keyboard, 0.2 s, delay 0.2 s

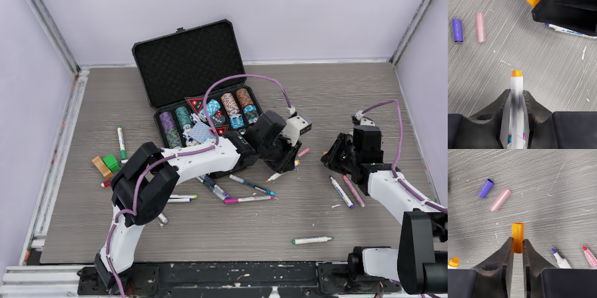R 267 882 476, -16 69 71, 90 39 -18, 11. L 159 866 454, 72 64 26, 51 -25 -82, 12. Camera 951, -3 86 50, 100 3 0

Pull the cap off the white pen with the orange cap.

R> d18 f1 w16 q1 l4 x11 L> d9 f4 s5 i1 e4 j2 x12
